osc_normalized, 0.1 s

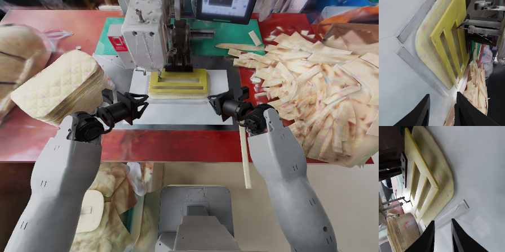R 547 -31 54, 63 56 -55, -45 -31 -84, 18. L 524 222 78, 69 -54 -48, 42 -25 87, 29. Camera 261 54 516, 35 0 -94, 1 -100 0

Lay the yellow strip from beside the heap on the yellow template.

[-0.063, -0.044, 0.062, -0.054, -0.035, 0.011, 0.61, -0.007, -0.012, 0.015, -0.014, -0.022, 0.016, 0.32]
